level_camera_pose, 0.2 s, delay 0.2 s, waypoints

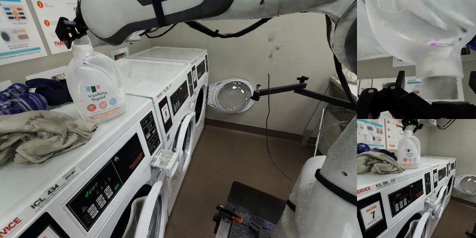R -303 81 567, -62 62 48, -61 0 -79, 84. Camera 349, 0 53 85, 100 0 0
R424520392438562548439500421084

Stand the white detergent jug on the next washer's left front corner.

R423521393438562547440500420084
